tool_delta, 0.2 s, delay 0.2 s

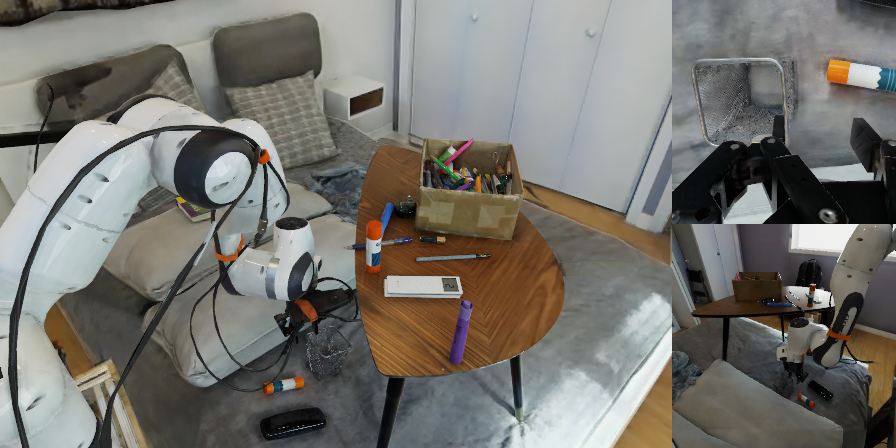R -95 897 771, 3 100 -2, -87 2 -50, 48. Camera 575, -1 58 81, 100 2 0

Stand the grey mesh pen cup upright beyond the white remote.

R498488517501500493499
